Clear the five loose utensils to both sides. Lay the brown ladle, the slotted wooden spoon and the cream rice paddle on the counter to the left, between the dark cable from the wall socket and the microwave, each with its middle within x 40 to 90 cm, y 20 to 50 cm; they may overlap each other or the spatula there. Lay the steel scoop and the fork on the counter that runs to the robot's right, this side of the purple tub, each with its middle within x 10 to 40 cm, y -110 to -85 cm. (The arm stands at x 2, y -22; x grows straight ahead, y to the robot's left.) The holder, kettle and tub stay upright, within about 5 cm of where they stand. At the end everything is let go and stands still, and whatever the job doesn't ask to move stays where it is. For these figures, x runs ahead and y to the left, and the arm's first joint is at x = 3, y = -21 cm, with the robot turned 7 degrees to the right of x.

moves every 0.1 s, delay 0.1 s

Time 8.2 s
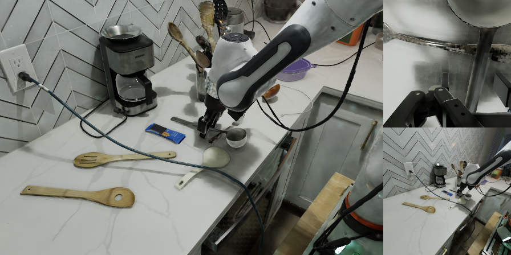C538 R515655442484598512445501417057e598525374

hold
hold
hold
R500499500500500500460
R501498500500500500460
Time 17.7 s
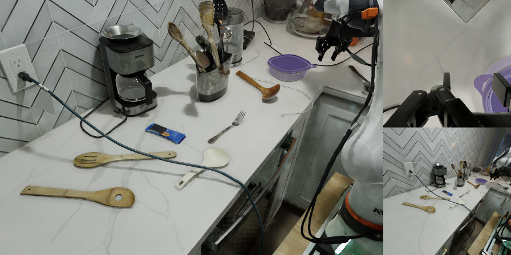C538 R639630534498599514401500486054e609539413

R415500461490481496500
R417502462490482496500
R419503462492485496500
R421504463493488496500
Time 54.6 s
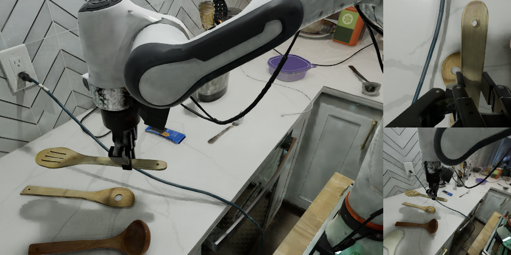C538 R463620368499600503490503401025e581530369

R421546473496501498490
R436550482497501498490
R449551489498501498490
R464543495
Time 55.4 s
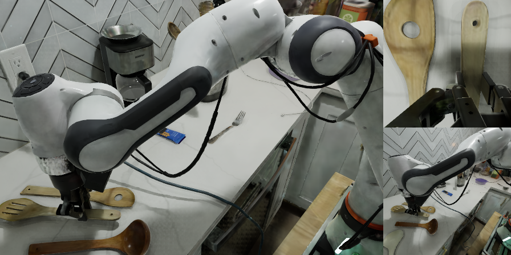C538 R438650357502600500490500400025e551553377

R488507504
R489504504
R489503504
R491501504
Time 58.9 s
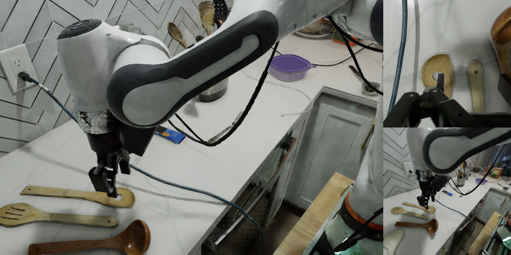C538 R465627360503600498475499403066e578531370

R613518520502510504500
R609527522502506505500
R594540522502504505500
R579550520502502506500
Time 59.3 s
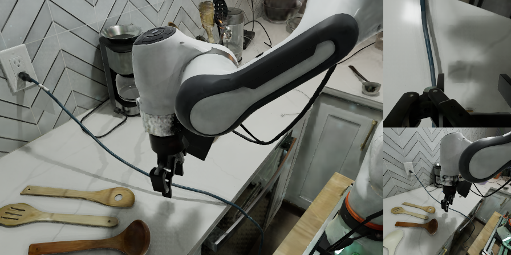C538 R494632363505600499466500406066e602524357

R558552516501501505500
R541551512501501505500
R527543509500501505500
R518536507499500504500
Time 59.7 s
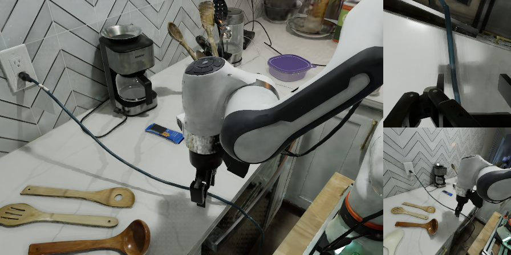C538 R511646368504600501464502407066e612524351

R513526507499500504500
R510519508499500503500
R512513517498500503500
R516509526498500503500
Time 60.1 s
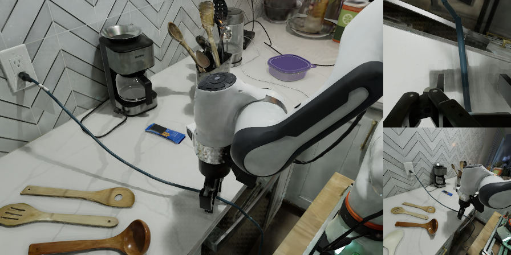C538 R515653370503600502464503407066e612524352

R520506535498500503500
R523504539499500504500
R525501540500500504500
R527500540500500504500
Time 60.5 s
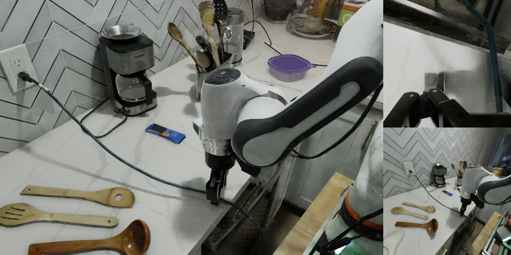C538 R520655378504600500465501406066e613524353

R527499540501500504500
R528500540501500504500
R526500537501500504500
R524500534502500503500
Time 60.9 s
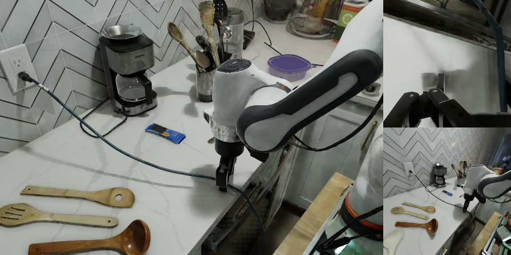C538 R527655388503600498464500407066e616524352

R518500525502500503500
R512500516503500503500
R509501510503499503500
R507501508503499503500
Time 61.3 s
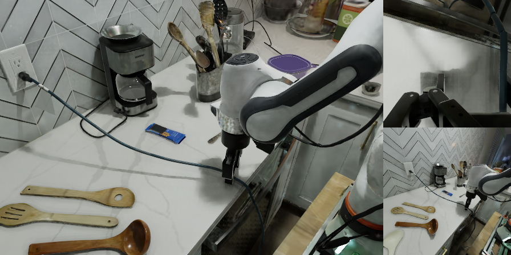C538 R530655394502600498463499407066e618524352

R506501508503499502500
R506501508503499502500
R506501507502499502500
R504500505
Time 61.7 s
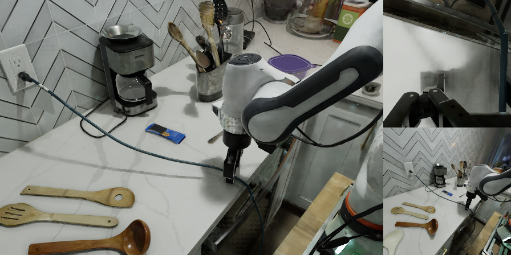C538 R531655395501600499464499407066e619525351

R502500502
hold
hold
R498500499
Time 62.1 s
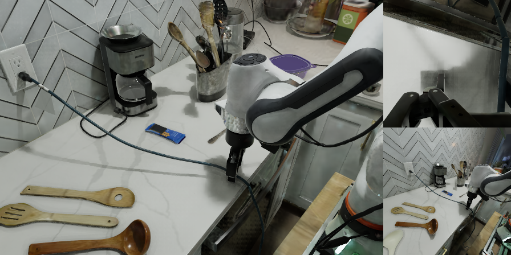C538 R532655396500600500465500406066e620525349

hold
hold
hold
R498500499
R498500499
R498500499
R498500499
R498500499
R498500499
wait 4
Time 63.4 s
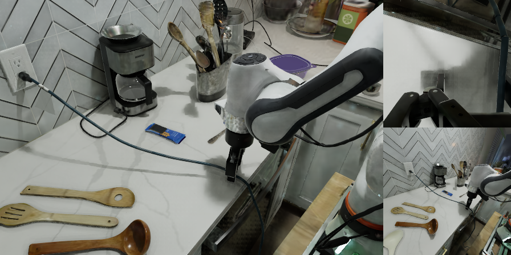C538 R532654396500600500464500407066e620525349

hold
hold
hold
hold
hold
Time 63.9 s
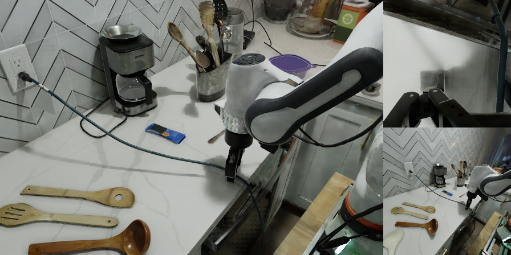C538 R531655396500600500464500407066e620525350

hold
R500489499
R498479498
R496457500
R494438503
R496433515501510500500
R500435527502519501500
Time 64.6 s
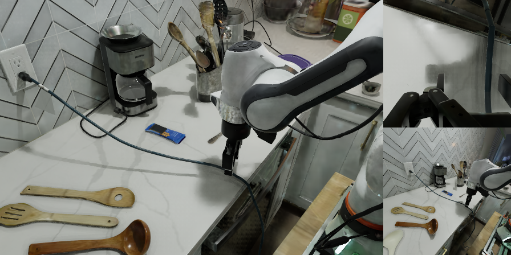C538 R529645396501600499464499407066e622525348

R505454537502537500475
R509471542502550499475
R510486541501559498478
R509494538500563497487
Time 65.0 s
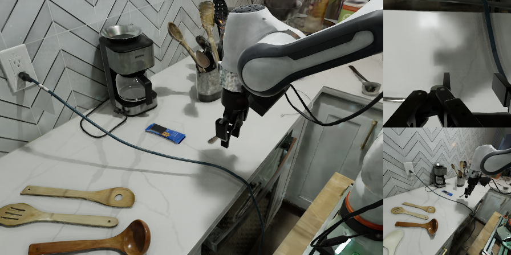C538 R528631406498600499435498424049e624527343

R506499534500565497500
R503501532499566497500
R500502531499566498500
R499503532499566498500
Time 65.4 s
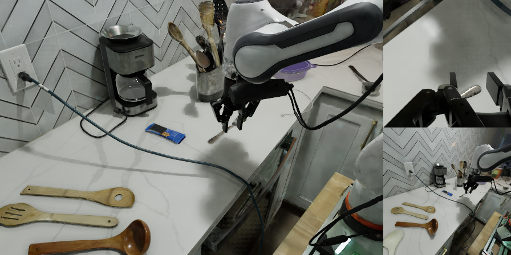C538 R530630417499600501402499478040e617526343

R498504536499566499500
R498505540499566499500
R496508546499556500500
R494510551500545500500
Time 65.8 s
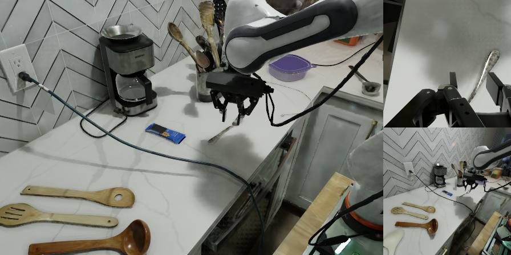C538 R531631427500600500409500541040e610525347

R493510547500528500500
R494510541500516499500
R496507528501508498500
R498504517502504498500
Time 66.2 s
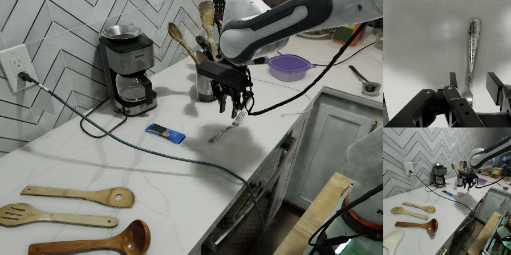C538 R530633439498600498424500565040e604524355

R499502509503503497500
R501500506503502497500
R502500505504502497500
R503500504503502497500
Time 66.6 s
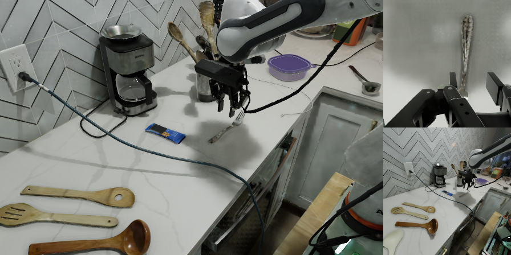C538 R529634441498600497426501567040e603524359

R502501503503501498500
R501500502
hold
hold
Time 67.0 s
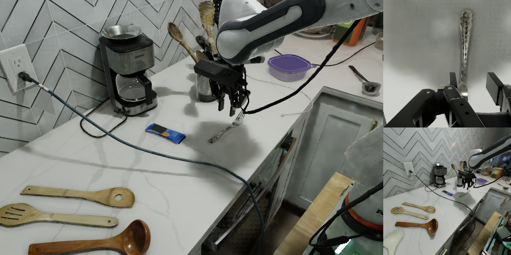C538 R529634442500600500426500568040e602524359

hold
hold
R500512499
R500524500500501500500
R500539500
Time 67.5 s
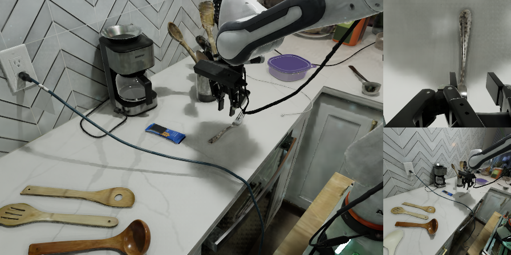C538 R529635443500600501426500568040e602524360

R499550500
R499549500
R499543500
R500533501
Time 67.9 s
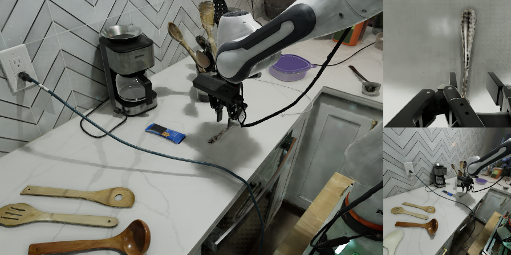C538 R529647443501600501427500568040e600524366

R500524501
R501517501
R501512501
R503508499
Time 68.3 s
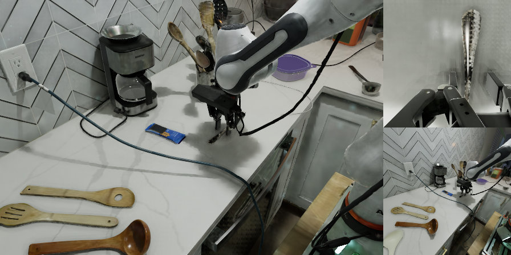C538 R528654443500600500427500568041e598525371

R504505499
R504505499
R504505499
R504504498500501500460
R505504498500501500460
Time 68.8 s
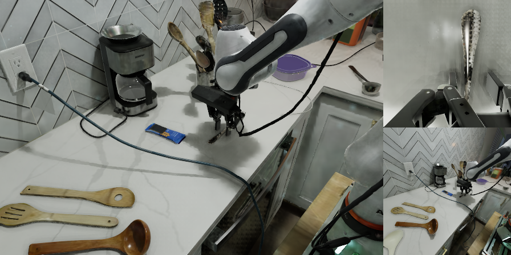C538 R528654443500600500427500568039e597525372

R505504498500501500463
R505505497499501500472
R507503496499501500481
R507503495499501500490
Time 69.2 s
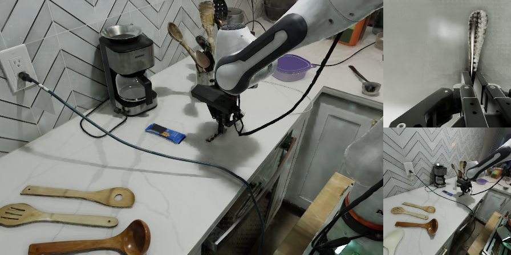C538 R527654444500600501427499568010e598525371

R507503496499501500492
R507503496499501500492
R507503496499501500492
R507503496
R507503496
R510492498
R514482500
R524461507
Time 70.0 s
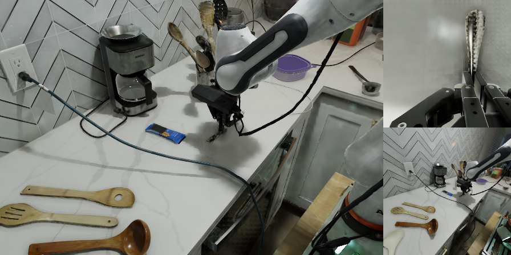C538 R528654444500600501427499569009e598525371

R532441513499499500492
R546433525499497500492
R556432534499495501492
R565447541498493502492
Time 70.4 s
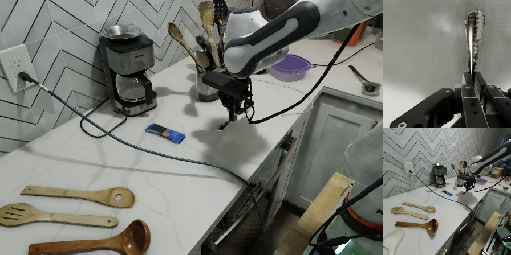C538 R538642449502600501428500569009e602524364

R570461545498491502492
R571476549497489501492
R571484551497488500492
R570489555498487499492
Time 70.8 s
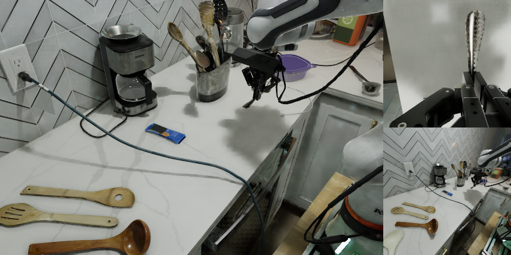C538 R559632463500600502424499564009e606523361

R569492560497486499492
R566495564497484499492
R565497568497484499492
R563498572497484499492
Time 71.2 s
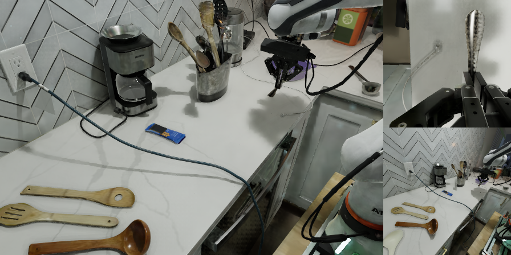C538 R581630479499600503417498555009e608524368

R562499575497484499492
R563500575496484498492
R565501575496484498492
R568502572496485498492
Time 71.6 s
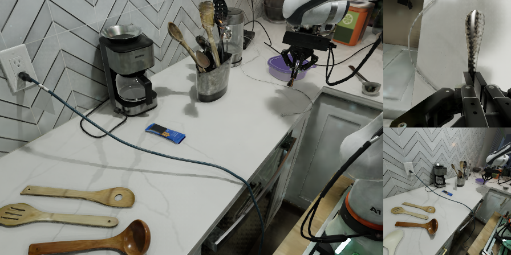C538 R600630499499600503410498544009e609526384

R571502569497486499492
R575501564497487499492
R578500560497488499492
R580500555497490500492
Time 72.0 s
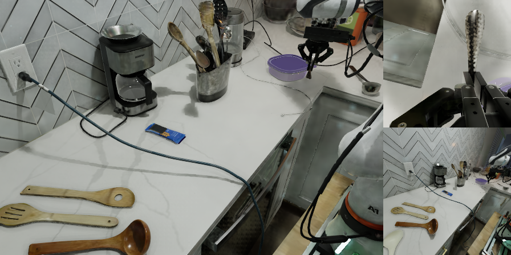C538 R622631516501600502406500533009e612532400

R581500552497492501492
R579507548498494502492
R577514546498495503492
R564525538498496503492
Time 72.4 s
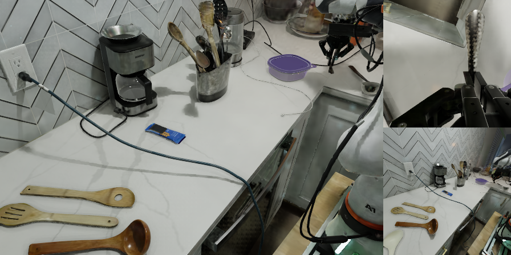C538 R647632528503600501404502528009e618540414

R553533532498496503492
R535536523498497502492
R522535517499497502492
R511528513500497502492
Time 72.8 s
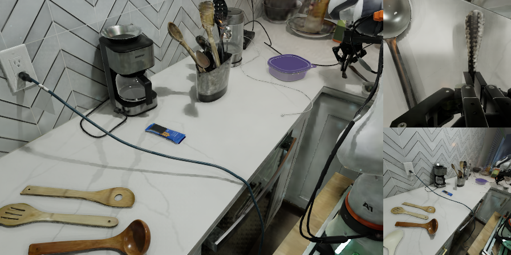C538 R664643534502600499404502528009e625550424

R506522511501497502492
R504515509501497502492
R504511508502498502492
R503508507502498502492
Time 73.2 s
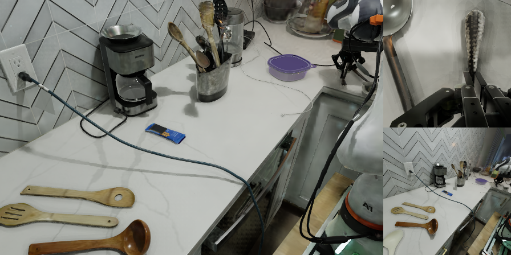C538 R666651535502600498404503527009e626555427

R503507507502498502492
R502505506502498502492
R501504506502498503492
R501502505502497503492
